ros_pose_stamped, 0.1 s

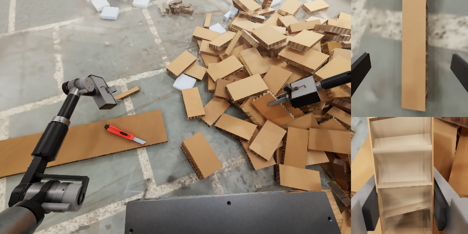R 568 -336 171, 5 66 -75, 76 -51 -40, 26. L 699 419 66, 43 -24 -87, -84 -45 -29, 62. Camera 230 137 822, 40 -4 -92, -5 -100 2
right_pose: {position: {x: 0.5680, y: -0.3363, z: 0.1706}, orientation: {x: -0.852, y: -0.388, z: -0.168, w: 0.309}}
right_gripper: {position: 0.0262}
left_pose: {position: {x: 0.6991, y: 0.4193, z: 0.0659}, orientation: {x: -0.813, y: 0.524, z: -0.253, w: 0.015}}
left_gripper: {position: 0.0619}

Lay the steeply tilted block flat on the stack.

right_pose: {position: {x: 0.5679, y: -0.3371, z: 0.1845}, orientation: {x: -0.852, y: -0.388, z: -0.169, w: 0.308}}
right_gripper: {position: 0.0200}
left_pose: {position: {x: 0.6989, y: 0.4194, z: 0.0657}, orientation: {x: -0.813, y: 0.524, z: -0.253, w: 0.015}}
left_gripper: {position: 0.0606}
